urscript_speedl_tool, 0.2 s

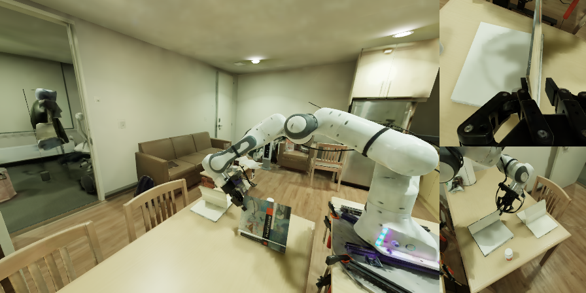R 149 527 747, 65 68 -33, -29 -19 -94, 30. Camera 679, 1 24 97, 100 -2 0

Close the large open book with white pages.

speedl(in_tool([0.040, -0.138, 0.055, 0.05, -0.10, -0.94]), a=5)
rq_move(114)
